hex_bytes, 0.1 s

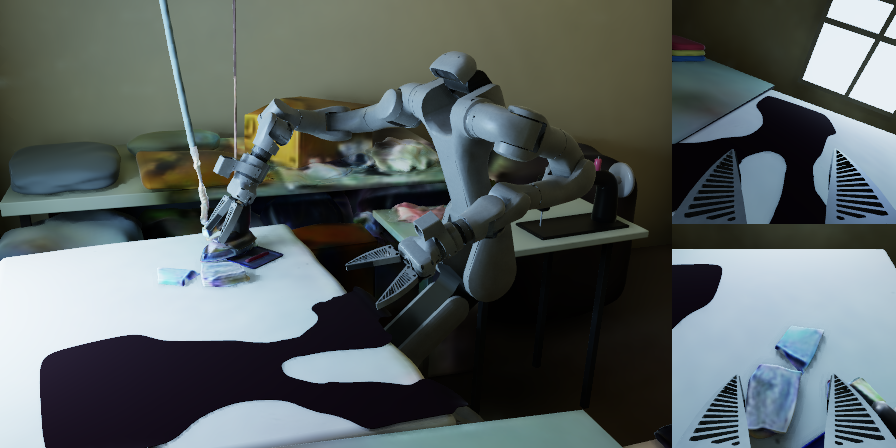R -336 689 1819, -50 82 -28, -43 4 90, 113. L 63 646 1384, -87 35 -36, -47 -31 83, 119. Base. Camera 820, 0 34 94, 100 0 0

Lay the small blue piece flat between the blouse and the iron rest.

82782086C7B57C086810C800800800800800800011800800800
